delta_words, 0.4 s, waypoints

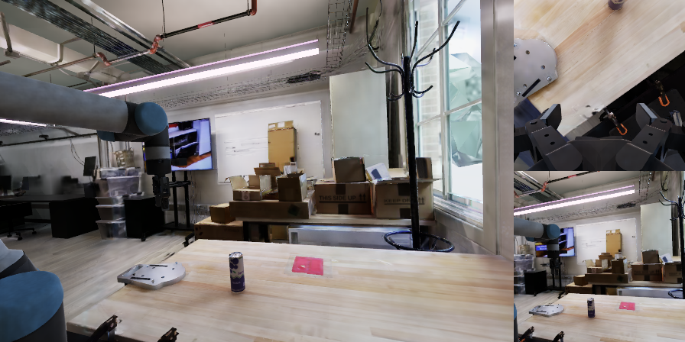R -320 126 705, -1 100 0, 57 1 -82, 85. Camera 473, 0 4 100, 100 6 0

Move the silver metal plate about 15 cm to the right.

R left 67 down 82 away 147 ccw 18
